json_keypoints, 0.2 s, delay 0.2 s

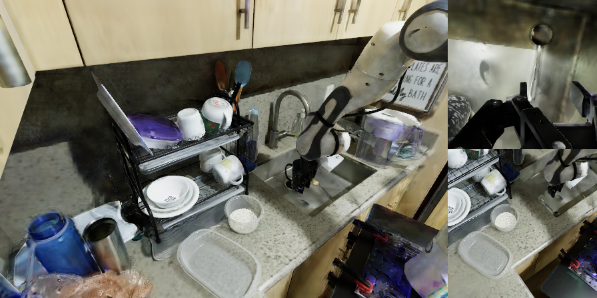R 433 -166 17, -4 4 -100, 11 99 4, 48. Camera 212 598 659, 57 -64 -52, -75 -66 -1
{"arm": {"points": [437.4, -171.5, 136.6, 429.0, -200.2, 15.5, 436.5, -132.4, 18.1]}}

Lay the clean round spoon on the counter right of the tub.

{"arm": {"points": [445.5, -173.8, 85.1, 441.0, -194.3, -36.7, 448.4, -135.4, -32.3]}}
